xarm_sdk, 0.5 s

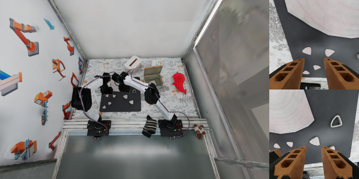R 282 84 79, 6 1 -100, -26 -97 -2, 34. L 274 248 47, -1 1 -100, 3 -100 -1, 46. Camera -177 -15 954, 48 1 -88, -1 -100 -2
right.set_servo_cartesian([282.5, 83.6, 78.9, -178.6, -3.3, -15.2])
right.set_gripper_position(293)
left.set_servo_cartesian([274.3, 248.4, 46.6, -179.5, 0.7, 1.6])
left.set_gripper_position(398)

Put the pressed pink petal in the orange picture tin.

right.set_servo_cartesian([266.2, 92.1, 38.5, -180.9, 0.3, -7.4])
right.set_gripper_position(292)
left.set_servo_cartesian([279.0, 270.0, 20.0, -179.9, 0.3, 8.4])
left.set_gripper_position(394)
